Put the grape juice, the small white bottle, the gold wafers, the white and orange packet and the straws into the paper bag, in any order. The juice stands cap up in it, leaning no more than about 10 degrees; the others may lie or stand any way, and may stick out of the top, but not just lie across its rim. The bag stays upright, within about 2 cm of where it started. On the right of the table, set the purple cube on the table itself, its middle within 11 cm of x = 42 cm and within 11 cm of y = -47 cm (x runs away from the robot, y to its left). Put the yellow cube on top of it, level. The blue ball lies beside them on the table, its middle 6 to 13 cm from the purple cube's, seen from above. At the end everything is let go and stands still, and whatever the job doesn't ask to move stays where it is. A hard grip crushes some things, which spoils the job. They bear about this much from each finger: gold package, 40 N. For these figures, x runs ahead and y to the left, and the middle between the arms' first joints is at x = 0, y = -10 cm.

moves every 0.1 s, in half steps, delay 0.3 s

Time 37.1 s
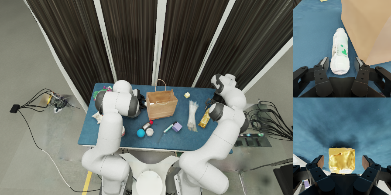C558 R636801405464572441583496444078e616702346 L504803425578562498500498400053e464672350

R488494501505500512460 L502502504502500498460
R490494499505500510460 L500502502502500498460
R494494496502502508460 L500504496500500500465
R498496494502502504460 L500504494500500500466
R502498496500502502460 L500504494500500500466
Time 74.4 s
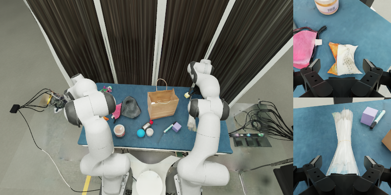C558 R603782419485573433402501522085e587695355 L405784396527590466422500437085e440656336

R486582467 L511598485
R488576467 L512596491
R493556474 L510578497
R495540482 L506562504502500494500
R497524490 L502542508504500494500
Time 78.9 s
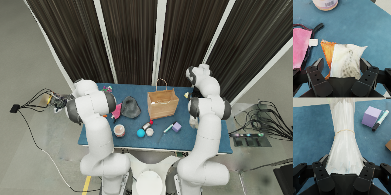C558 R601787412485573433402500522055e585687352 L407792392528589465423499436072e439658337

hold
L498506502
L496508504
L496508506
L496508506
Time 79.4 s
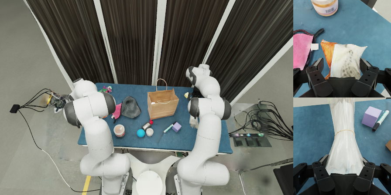C558 R601787412485573433402500522055e585687352 L408790390529590466423500436072e439655335

L496508506
L496508506
L496508506
L496508504
L498506504
L498506504
L498502504
L498500506
L498498504
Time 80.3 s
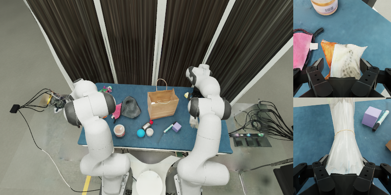C558 R601787412485573433402500521055e585687352 L407790390528590466423500436071e439656335

hold
hold
hold
hold
R496474502510496507490 L522474499498490504490
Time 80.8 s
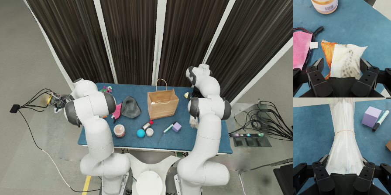C558 R601787412485573433402500521055e585687352 L407791391528590466423499436071e440656335

R492444502519492513490 L542448500496482508490
R486406503529486520490 L578420500497470512490
R476372499538484528490 L608394498497464514490
R464354494544484532490 L630382491497460516490
R453350491546484533490 L639382480497458516490
R447356485546484533490 L641388472499456514490
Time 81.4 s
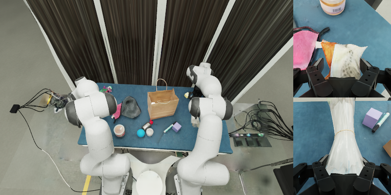C558 R601779414486578439401492513055e584679347 L414785394526591467432493427071e442653331

R443366485546482533490 L639396470499456514490
R439374485548480531490 L634404468499456514490
R439378489548480531490 L633406470497456514490
R435380490548480529490 L633410472497456514490
R435378490548480527490 L633410472497456514490
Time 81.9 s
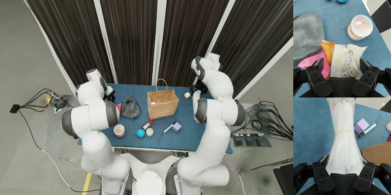C558 R594752415479589460404474493054e583659330 L439767396524593471455484412071e446645315

R433380492550478525490 L631412475497458514490
R431380492549478523490 L629414475497458514490
R427382492549478521490 L625414475497456514490
R425382492549478519490 L623412479497456512490
R429396492545482517490 L621410483499456512490
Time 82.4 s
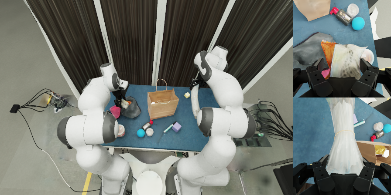C558 R584729416470594483412466467054e580647312 L465751396522594474483478404071e448641303

R435410492541484516490 L619410487499456512490
R456442493529492512490 L601424488498462508490
R472472494517496509490 L577438488498470506490
R482492497508500508490 L553454489498478502490
R486502501504502508490 L531466488498484500490
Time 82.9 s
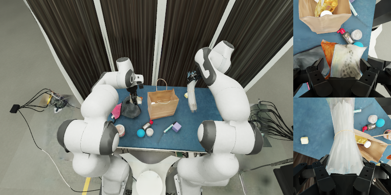C558 R574710415464593502420471447054e576642297 L488737395519596479512477404071e449640297

R486502505504504508490 L523472489498486498490
R486498505504504508490 L521474487498488498490
R490496503502502506490 L523474487498490498490
R494494500 L525474485498490498490
R498494498 L525476487498492498490
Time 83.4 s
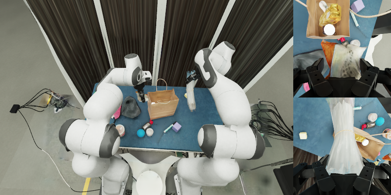C558 R572710415462592505421471446054e575641293 L496731395518597481523477406071e450640296

R500494498 L523476487498492498490
R502496498 L523478487498492498490
R502498498 L519480487498494498490
L513486487498494498490
L509488487
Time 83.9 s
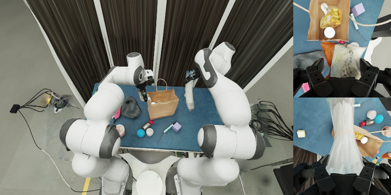C558 R571709415461592506421470446054e575641293 L499729395517597481527477406071e451640296

L507490488
L505492488
L505492488
L505492488
L505492490
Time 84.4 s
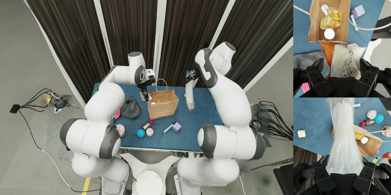C558 R571709415461592506421470446054e575641293 L500728395517597481529477407071e451640296

L504492492
L502494494
L500496494
L498500496
L498502496
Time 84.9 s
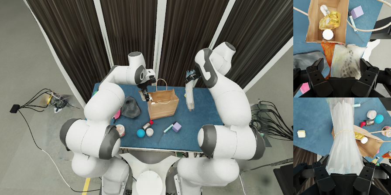C558 R571709415461592506421470446054e575641293 L501727394518596481529476407071e451640296

L498504498
L498506498
L498504498
hold
hold
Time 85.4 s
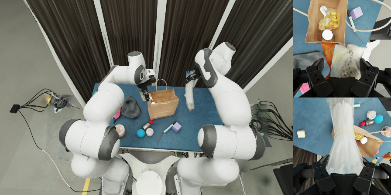C558 R571709415461592506421470446054e575641293 L501727394519596481529476407071e450640295

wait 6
L504496504498490502490
L508488506496480506490
L517484509495466510490
L525480515493458512490
L531480520491452517490
